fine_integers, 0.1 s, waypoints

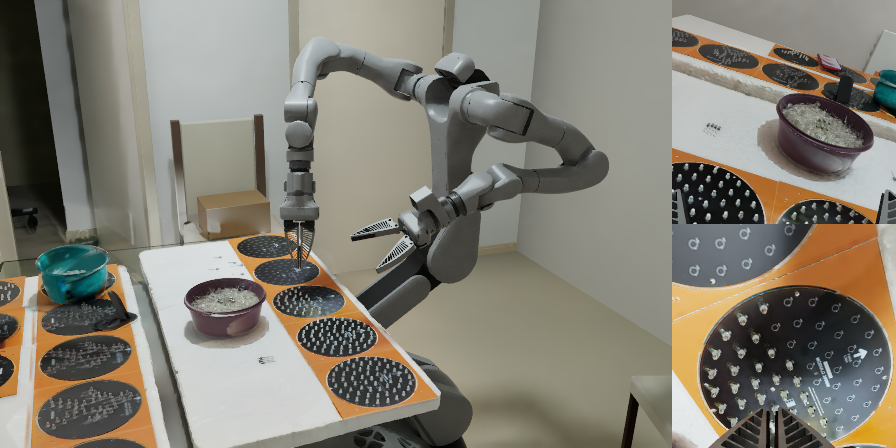R 489 110 132, 12 31 -94, -92 39 1, 4. L 364 264 204, 93 0 -37, 12 -95 29, 119. Camera 977 1675 840, -33 -88 -34, -94 35 0
48874,11028,13202,-15680,23778,2871,356,36449,26427,20448,24350,3871,16474,11919

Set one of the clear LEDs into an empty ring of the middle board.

43185,13124,11289,-20508,20958,2946,0,36449,26426,20448,24350,3871,16474,11919
